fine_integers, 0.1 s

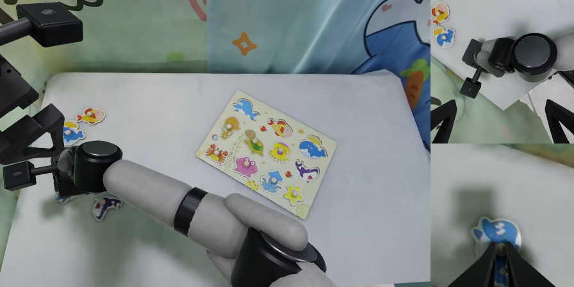R 394 237 20, -15 50 -85, 95 30 1, 11. L 398 148 316, -2 -3 -100, -69 -72 3, 89. Camera 251 -48 607, 37 -7 -93, -5 -100 6
39376,23733,1985,-15695,-21470,-4547,1072,39756,14794,31585,28842,-11641,-65,8917

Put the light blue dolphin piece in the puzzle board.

39363,23735,1969,-15696,-21465,-4544,0,39756,14794,31585,28842,-11642,-65,8917
